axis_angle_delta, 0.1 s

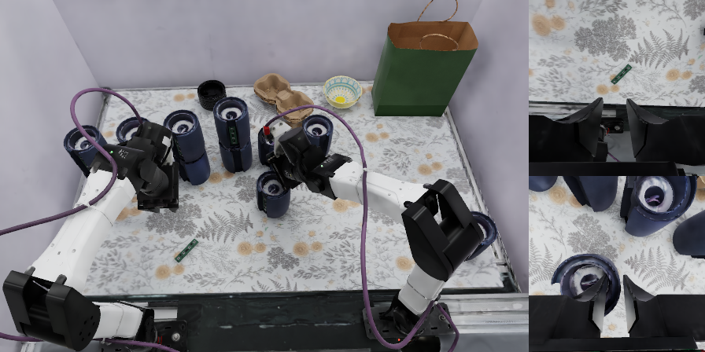R 359 -46 112, 62 37 -69, 54 -84 4, 21. L 248 231 186, 35 1 -94, -1 -100 -1, 34. Camera -178 11 952, 54 -1 -84, -6 -100 -3

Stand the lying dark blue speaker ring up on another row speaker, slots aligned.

right position: -0.2 -0.1 -0.2; rotation: -0.74 -0.33 0.59 0.2; gripper: 0.0
left position: 0.0 0.0 0.0; gripper: 3.4
